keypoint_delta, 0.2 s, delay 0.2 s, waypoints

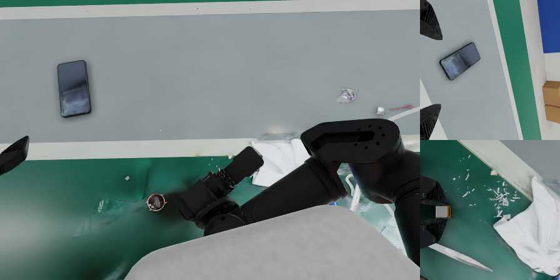R 31 838 114, 18 97 14, 63 0 -78, 18. L -410 643 229, 31 57 76, 93 -1 -37, 92. Camera 851, 0 95 30, 100 0 0

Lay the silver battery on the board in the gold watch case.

R491479500510499487488499514
